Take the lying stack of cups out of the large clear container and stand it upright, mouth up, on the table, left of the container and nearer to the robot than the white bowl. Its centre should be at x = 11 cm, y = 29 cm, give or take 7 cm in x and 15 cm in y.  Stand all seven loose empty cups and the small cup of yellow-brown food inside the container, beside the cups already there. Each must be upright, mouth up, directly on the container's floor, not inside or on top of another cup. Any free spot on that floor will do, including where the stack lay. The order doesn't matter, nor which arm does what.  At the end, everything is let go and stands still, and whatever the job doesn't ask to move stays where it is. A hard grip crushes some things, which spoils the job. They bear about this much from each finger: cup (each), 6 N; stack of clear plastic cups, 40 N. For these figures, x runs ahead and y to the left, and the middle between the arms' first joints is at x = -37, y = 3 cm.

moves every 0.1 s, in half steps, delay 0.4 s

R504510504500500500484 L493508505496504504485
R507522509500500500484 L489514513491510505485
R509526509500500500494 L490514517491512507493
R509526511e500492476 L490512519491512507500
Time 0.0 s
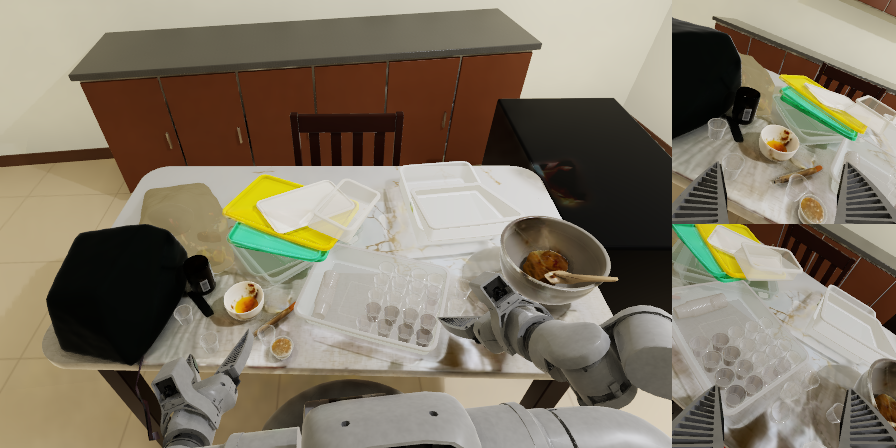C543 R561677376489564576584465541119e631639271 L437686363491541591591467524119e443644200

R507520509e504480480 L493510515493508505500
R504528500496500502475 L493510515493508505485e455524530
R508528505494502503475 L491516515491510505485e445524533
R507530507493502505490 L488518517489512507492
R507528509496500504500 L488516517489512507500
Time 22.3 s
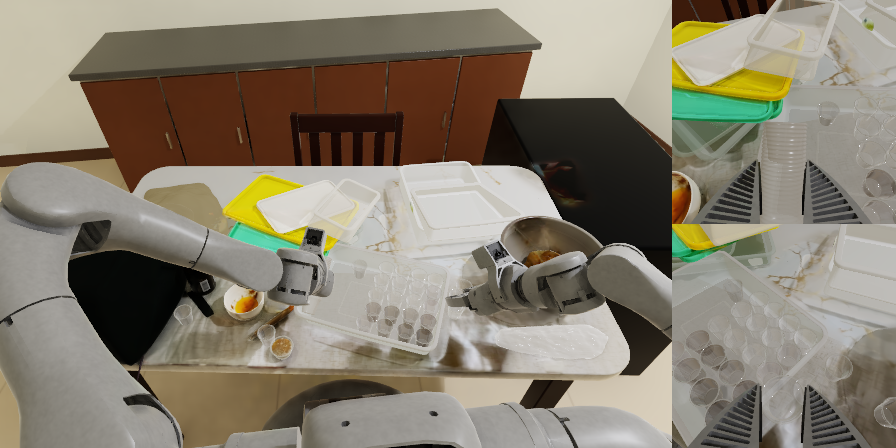C543 R565703397476580555592500540042e630642291 L485694412502575566598512484044e419573339

L461494484517496492500
L467492489517498494500
L463496487516496496500e382612391
L434508476521492494500e397614376
L417514466525494492500
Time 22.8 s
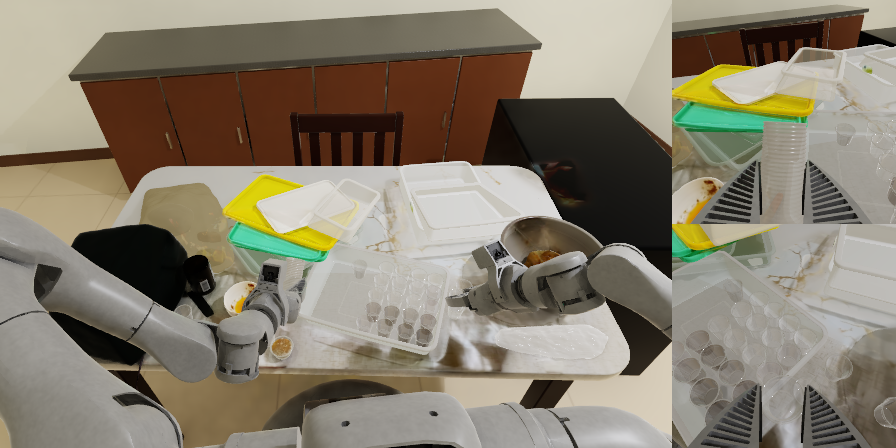C543 R565703397476580555592500540042e630642291 L471689406509553584599507485044e404585333

L414508470529496491500
L420494476533496489500e467572401
L420498472531496489500e479570424
L413516462527494490500
L423512463529498491500
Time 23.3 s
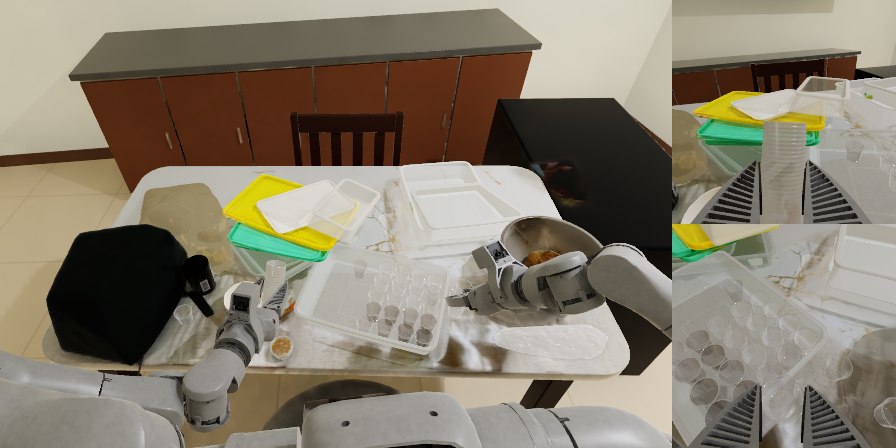C543 R565703397476580555592500540042e630642291 L460686401513532594599505485044e384606312

L433512464529500491500e509574495
L449520467521502492500e505572470
L454542458513500493500
L460550456507500495500
L467542463507500495500
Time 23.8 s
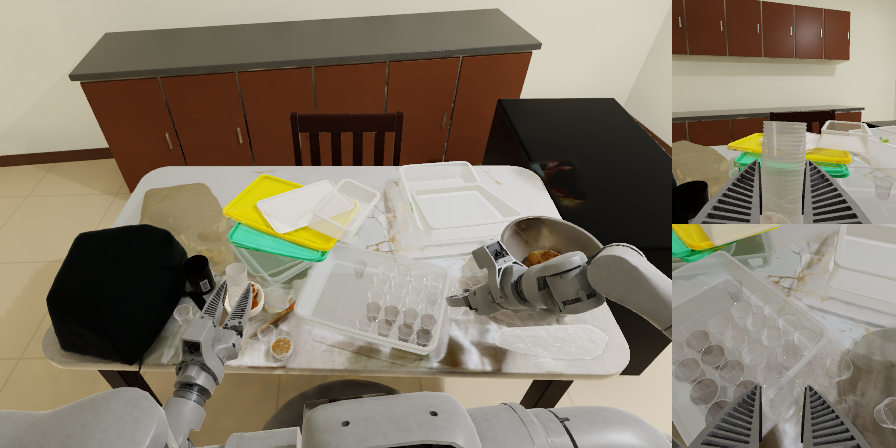C543 R565703397476580555592500540042e630642291 L442680396513499599599501487044e381621301

L467542467
L467558465
L472542475
L485518489e502520478
L491518491e502520476
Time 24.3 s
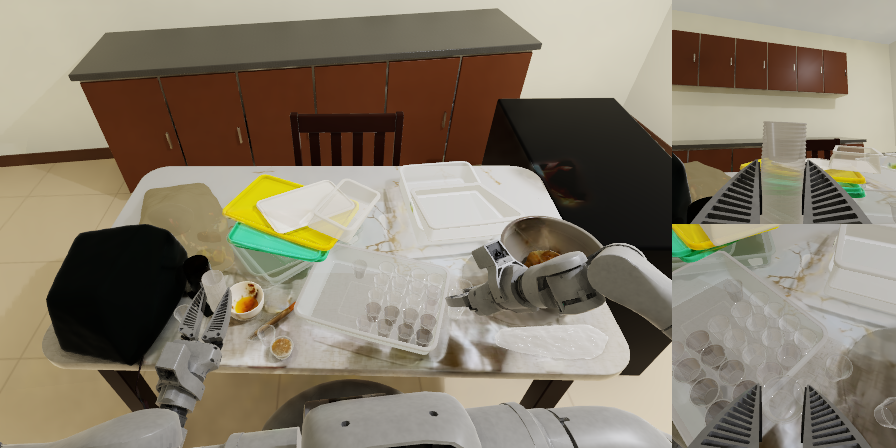C543 R565703397476580555592500540042e630642291 L431683390513483598599499486044e383635296

L490538481
L489532487
L490516495
L492510497
L492510499e504516478
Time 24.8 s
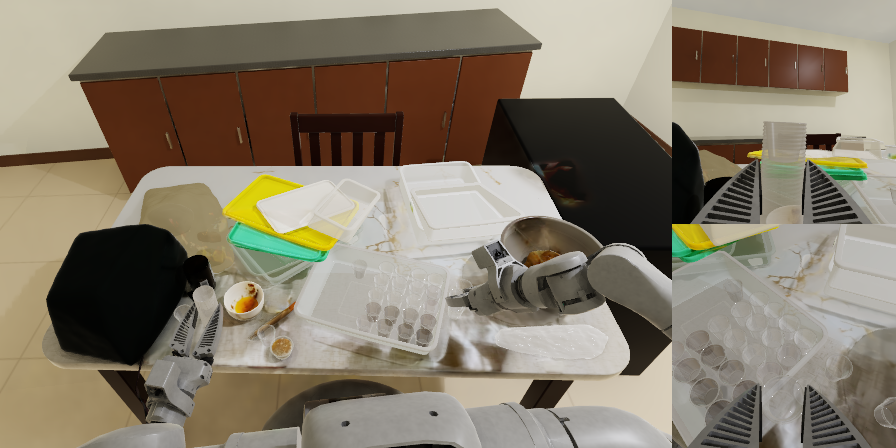C543 R565703397476580555592500540042e630642291 L426690386514483598599499486044e384641292

L492510499e502516474
L498530482
L497522490
L494508497
L496502500e501508486
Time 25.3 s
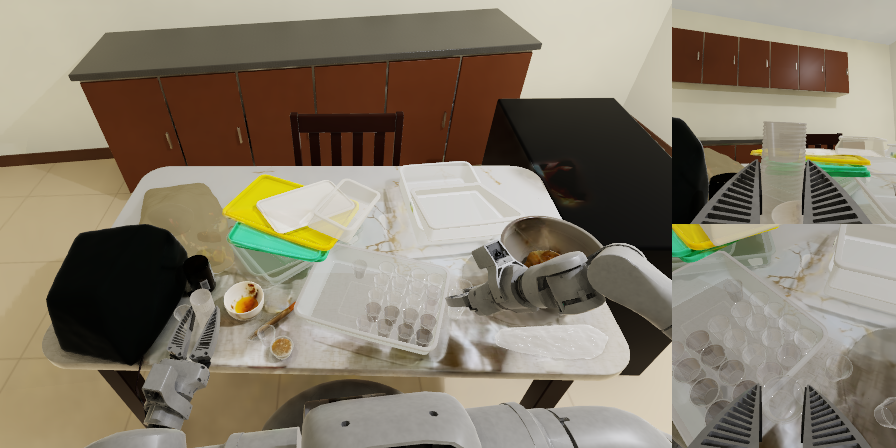C543 R565703397476580555592500540042e630642291 L424692386513482597599498486044e385644290

Le501506486
L501512492
L500506498
hold
L498498502
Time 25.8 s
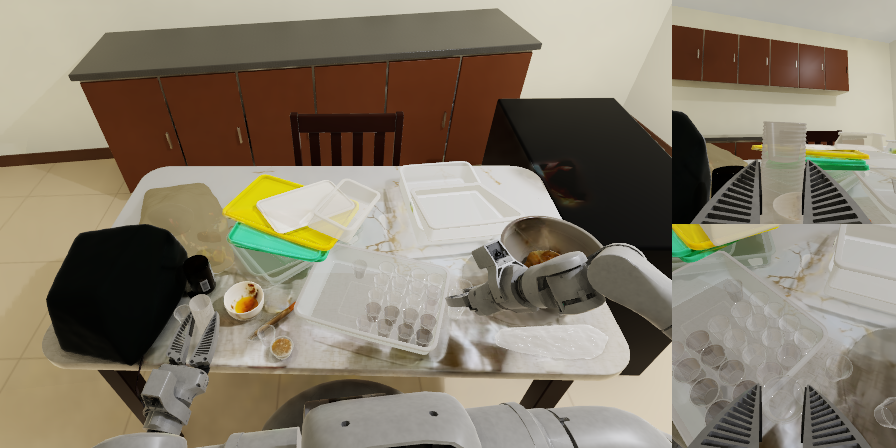C543 R565703397476580555592500540042e630642291 L423695385514483598599498486044e386646288

L496500502
hold
hold
hold
hold
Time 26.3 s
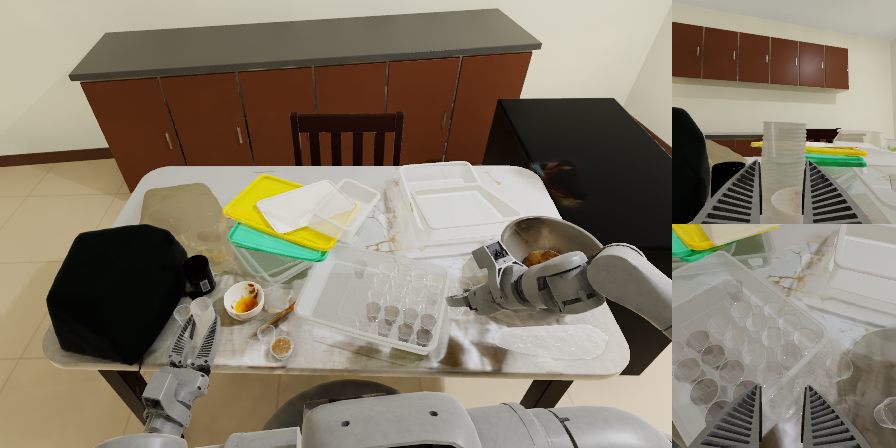C543 R565703397476580555592500540042e630642291 L423696384513484598599498486044e386646287

L500510500500500498500
L500518500500500496500
L502522498501500494500
L502522498501500494500e515530487
L504522498e514530477
L505534488
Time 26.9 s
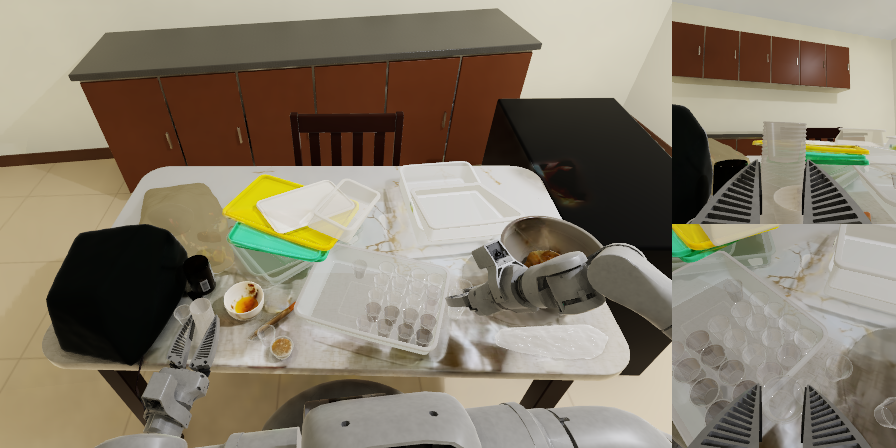C543 R565703397476580555592500540042e630642291 L423697385513484598599498487044e386648287

L505534490
L503528494
L503520494
L505518492
L502508496
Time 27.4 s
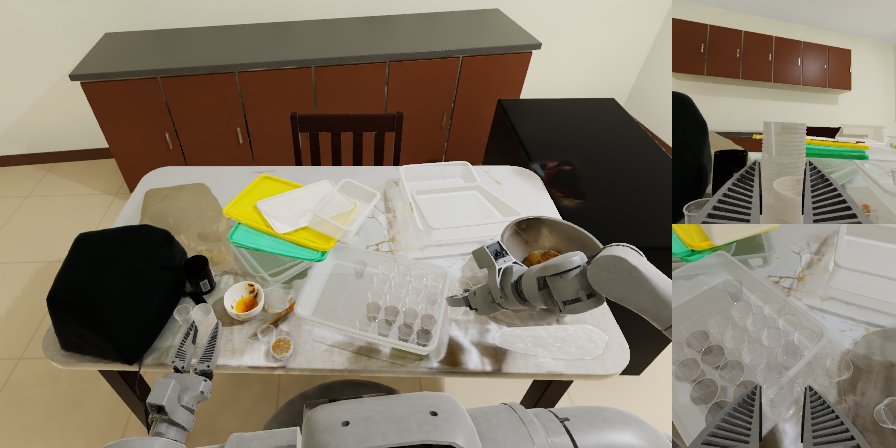C543 R565703397476580555592500540042e630642291 L423703385512483598599495487044e390655284

hold
L502502498
L502504498e502504480
L502502498500500500537e500504474
L505512490496500500537
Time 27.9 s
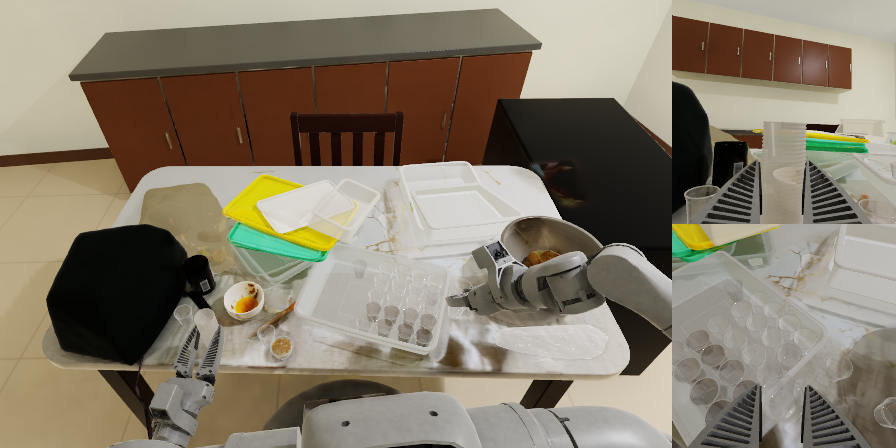C543 R565703397476580555592500540042e630642291 L423707385512483598599495487044e393659282

L499498484498502500522
L494488473
L492474455e487482451
L489462447e482474440
L496478439492492501500
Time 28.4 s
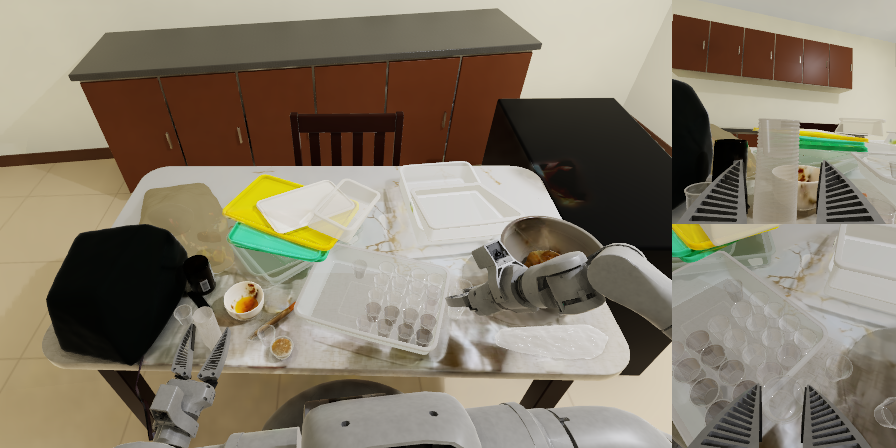C543 R565703397476580555592500540042e630642291 L423707384512484598599494487076e393659279

L493476449486484503500
L496474459478478502500
L501472468476474504500
L505468486474474502495e475414488
L504464502474476500495e483422486
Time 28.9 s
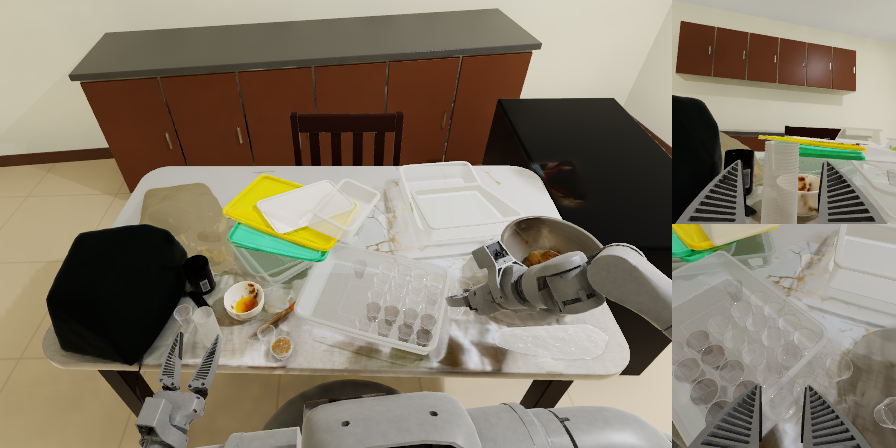C543 R565703397476580555592500540042e630642291 L420700374507485599599494492079e388651270

L501482508470478497494
L497492514466478497500
L490496517464480495500e497458449
L484498517465480491500e502478440
L481494528465484489495
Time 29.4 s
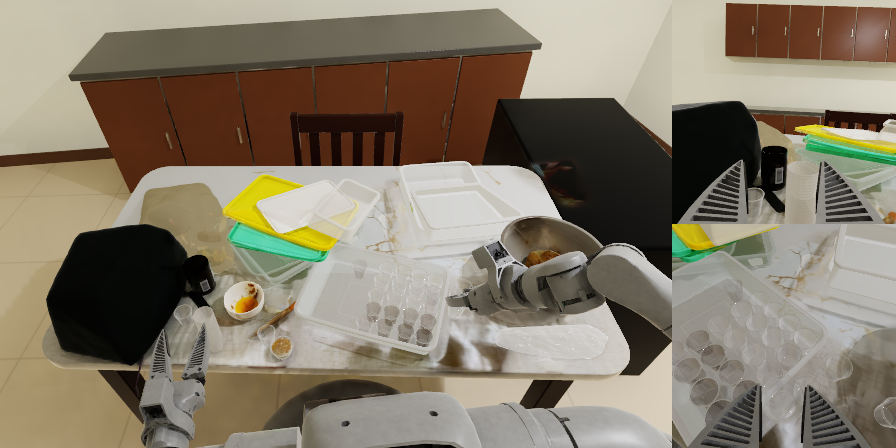C543 R565703397476580555592500540042e630642291 L416689374481503598598495519074e381631265

L476480546469486489495
L477490550467496491494e503508472
L460478565471498489494
L466492561473508489494
L470502559473518491494
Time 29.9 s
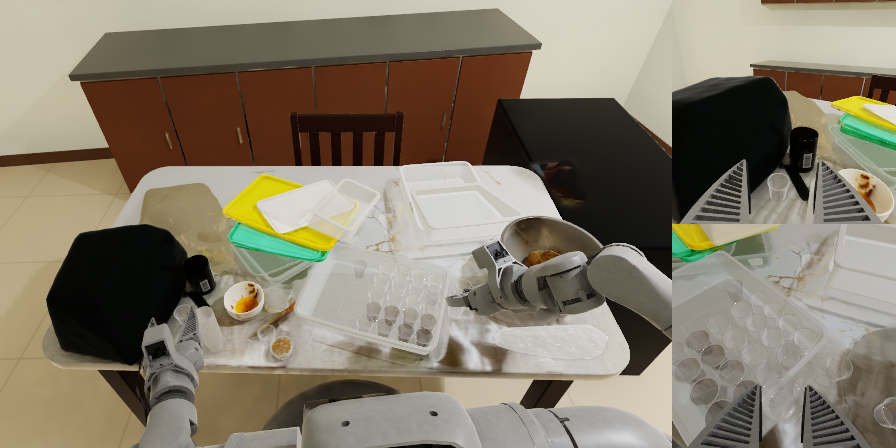C543 R565703397476580555592500540042e630642291 L409687382463534587592497540068e380622257

L475518550471524491494
L480522546473526491500
L488524539474528494500
L497522536476530494500e501460556
L506516525480526494500e504470547
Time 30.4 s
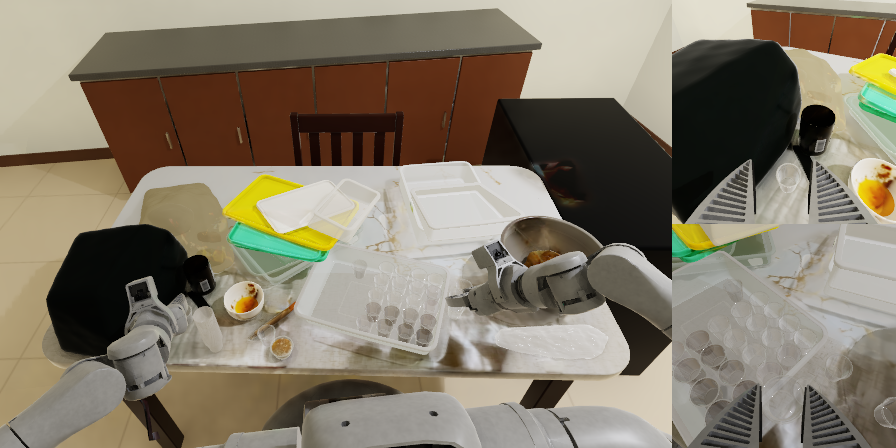C543 R565703397476580555592500540042e630642291 L399691396470561573592500538056e379618260

L508496525488520495500
L516494522492518495500
L519504516490520495500
L515478528496516496500
L514454540502512496500
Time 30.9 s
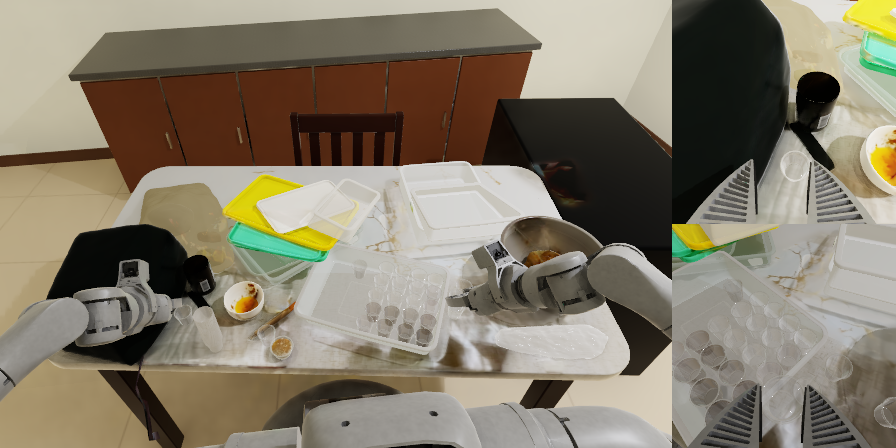C543 R565703397476580555592500540042e630642291 L395702402486578562598503519054e379609272

L519464532503512494500
L520470526503512494500e497510510
L520478520500512496500e497518510
L525486514499512494500
L524480518499512494500
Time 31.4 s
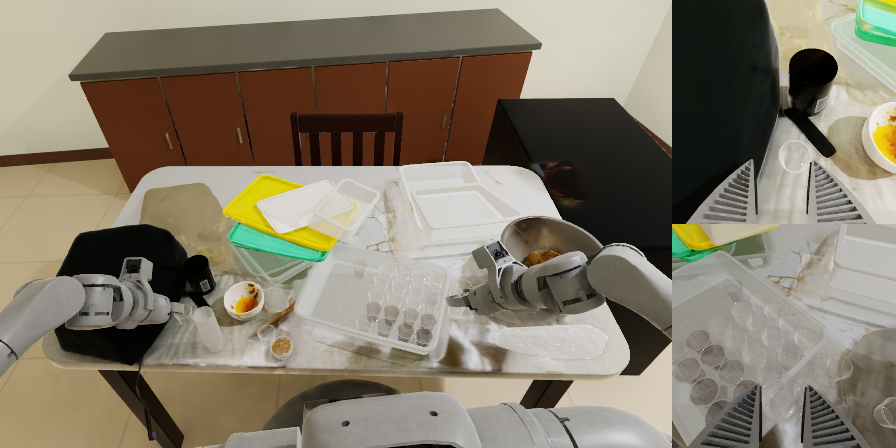C543 R565703397476580555592500540042e630642291 L395709403492584554600504508054e379609279

L523484516499510494500e499546512
L524484518497512494500e501550516
L531500509495514491500
L527492513497512494500
L521488508499508494500
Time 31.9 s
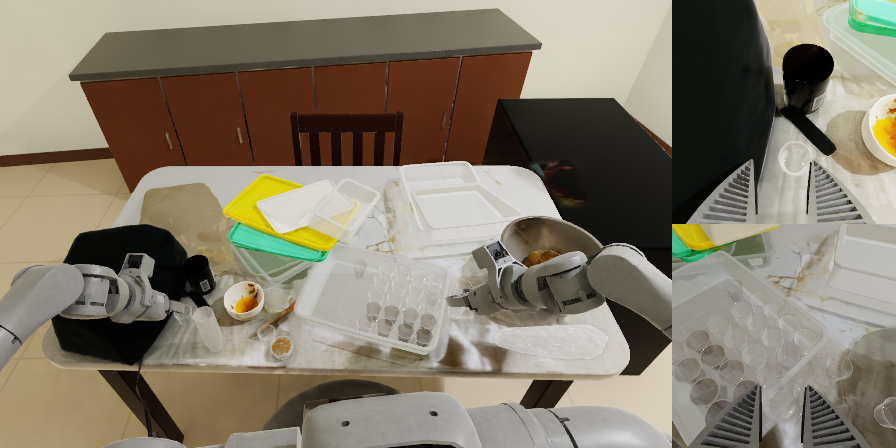C543 R565703397476580555592500540042e630642291 L394710405495586551600506500054e378612283

L522488506499508492500
L520494504497508494500
L522496504497510494500
L524494506497510494500
L522492502499506494500
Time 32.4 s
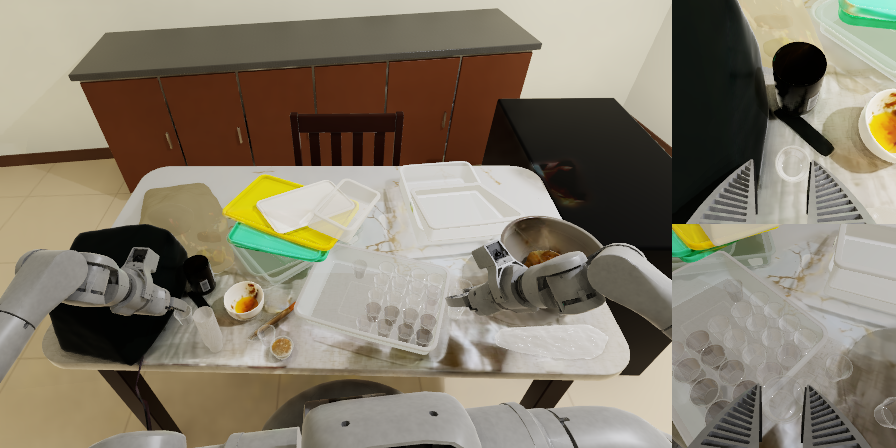C543 R565703397476580555592500540042e630642291 L396712406499588547600505492054e379619288

L522486504501504492500
L520488500501502492500e498492498
L518488500501502494500
L518484504503502494500
L520486504503502494500
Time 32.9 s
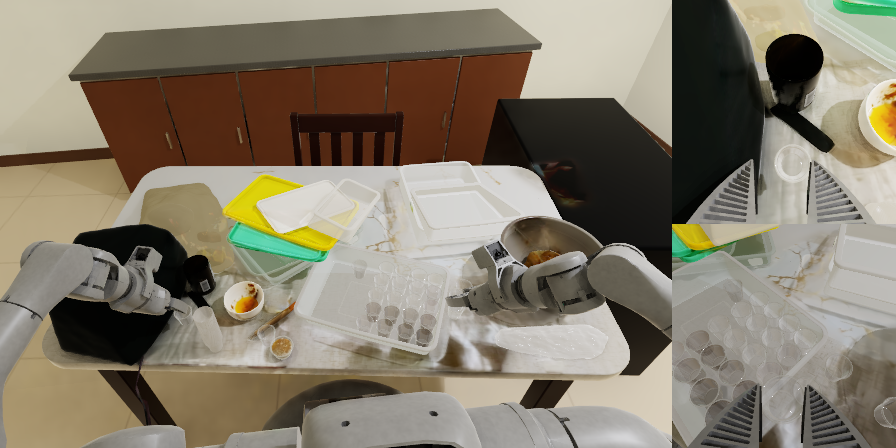C543 R565703397476580555592500540042e630642291 L396713407501590544599505487054e379619292

L516496498
L512496499
L508498499
L504500498
hold
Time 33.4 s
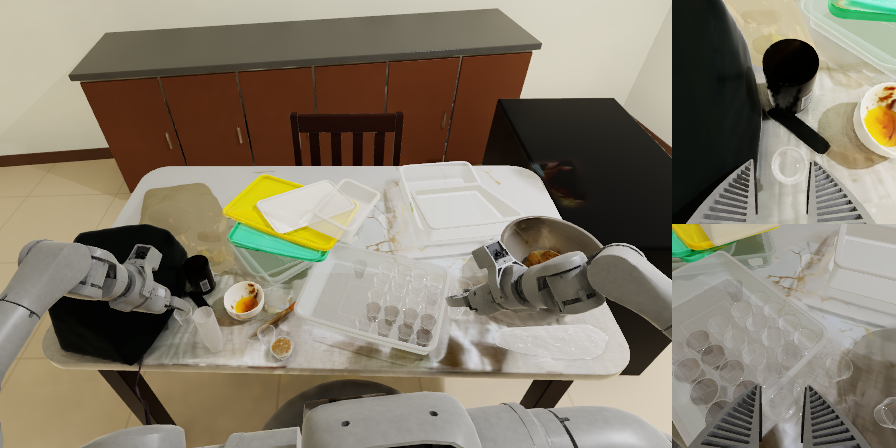C543 R565703397476580555592500540042e630642291 L397712407502589545599504486054e379619292

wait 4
R500502502e500502500
R497504506e498506504
R493506513500500504500e495512508
R488504523501500506500e493518511
R479506526501500510500e489522515
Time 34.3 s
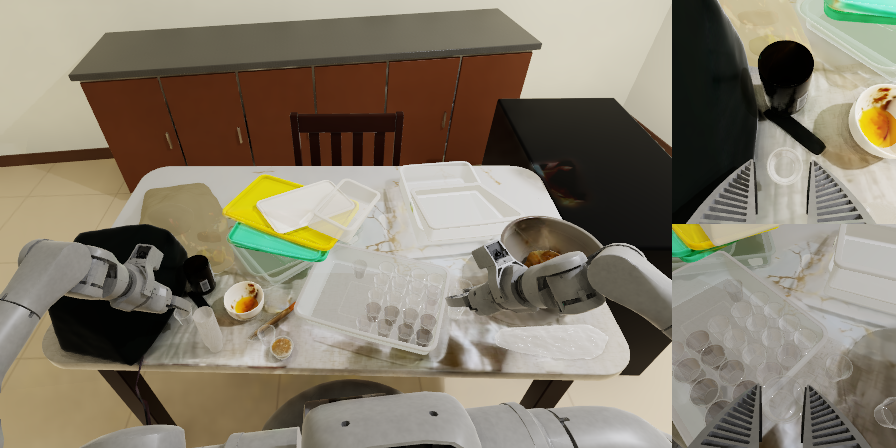C543 R564703397476580555592500540042e630642291 L398712407503589545599503486054e379619292

R471506533501500512500e486526523
R462504541501498512500e483528533
R453498548503496512500e478528540
R445494553505494513500e476528546
R435492554505492513500e473526552
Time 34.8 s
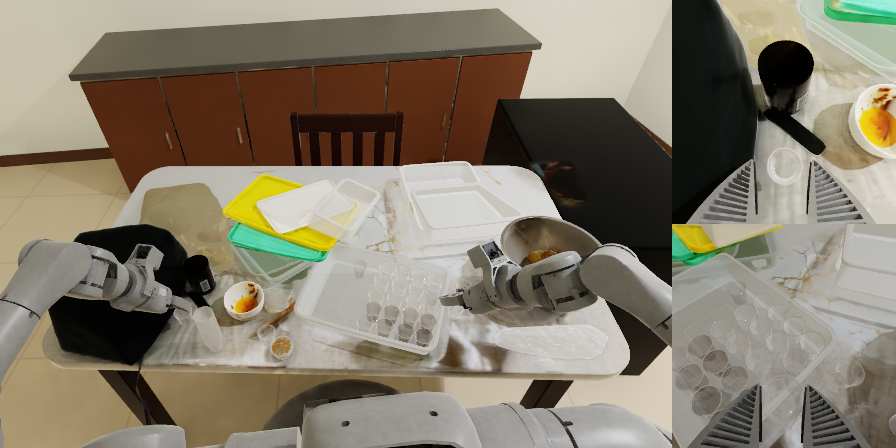C543 R561706400471580553591506541042e628646294 L398712407503589545599503486054e379619292

R425488555503490512500e470522559
R418484557503486512500e468516567
R416478556505484509500e467510569
R413478552505482507500e465502571
R411476548506480505500e465496573
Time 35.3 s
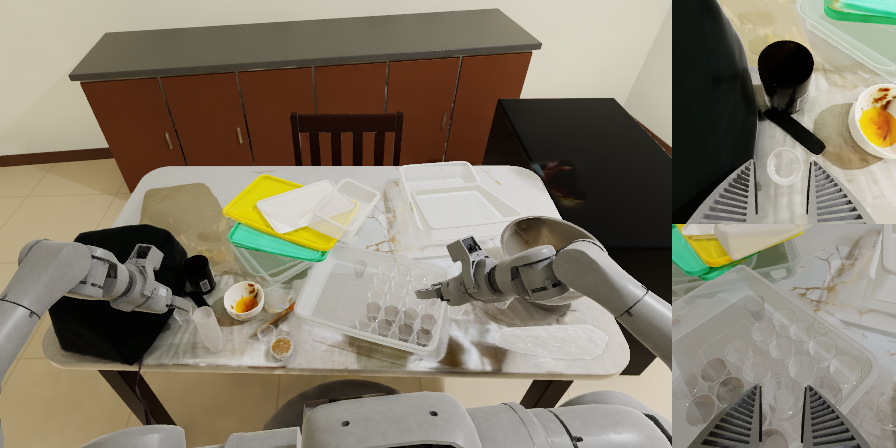C543 R547711408461577550588515546042e622652303 L398712407503589545599503486054e379619292

R415472546508480501500e465488573
R420472543508480499500e467480573
R428472539509480495500e469472571
R440472539509480493500e470466567
R450470538509480491500e472462564
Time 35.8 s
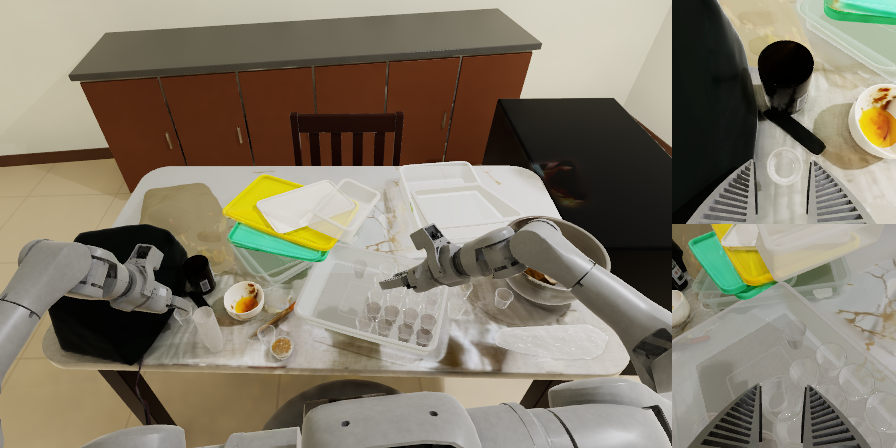C543 R528712417450575544579519558042e615654318 L398712407503589545599503486054e379619292

R461474534509482489500e475458556
R471476531509484489500e479458548
R481476530509488489500e482460541
R489480529507490491500e485464535
R494484524505492490500e487470527
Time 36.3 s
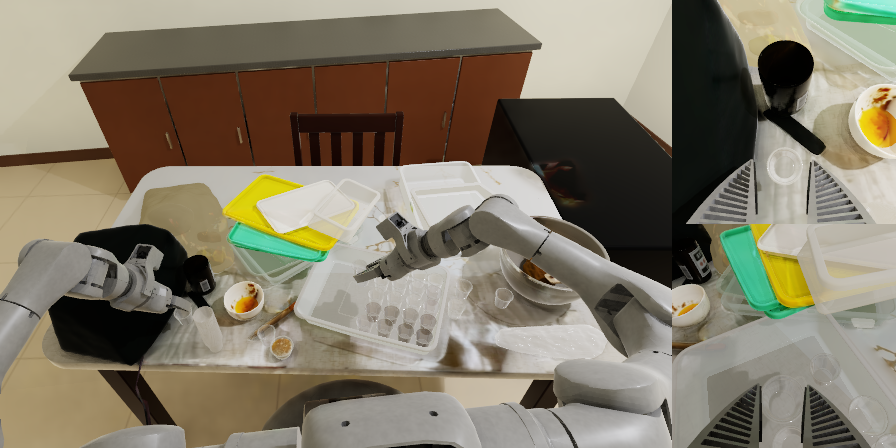C543 R511710423447577536567511573042e607647335 L398712407503589545599503486054e379619292

R496486520505494492500e490476521
R497490512504496496500e495486512
R499494506e498494504
hold
hold
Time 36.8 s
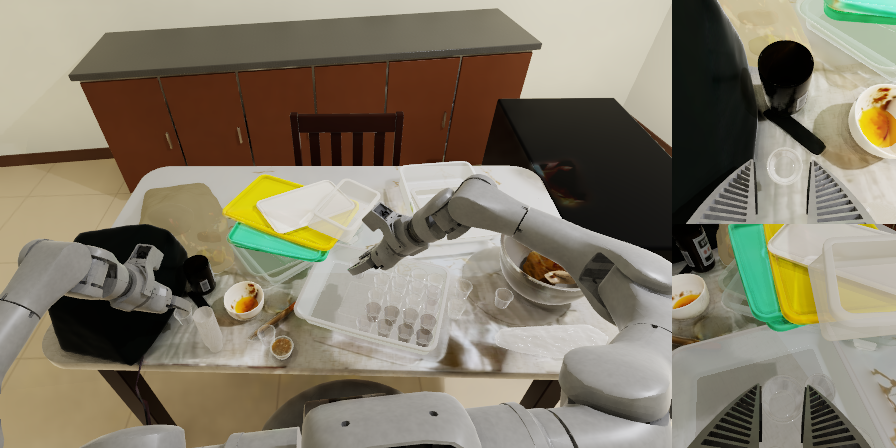C543 R508708429451580535561502580042e603639344 L398712407503589545599503486054e379619292

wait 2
R491502507
R482502516
R478502522
R482502518
R485510513
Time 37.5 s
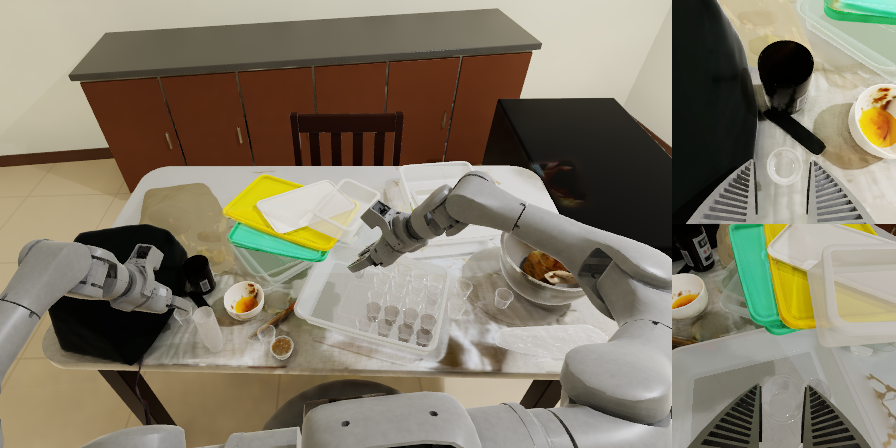C543 R508707430452580536560500580042e602638345 L398712407503589545599503486054e379619292

R483520510
R483524508
R488520503
R488524503
R486528505
